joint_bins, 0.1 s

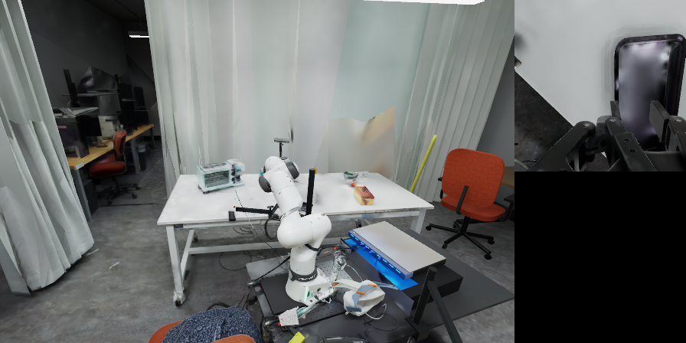R joints -79 53 -39 -78 28 135 108, 269 750 120, 23 18 -96, 70 65 29, 35. Camera -458 -783 926, 28 90 -34, 95 -30 0

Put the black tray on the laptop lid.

127 128 129 128 129 128 128 99
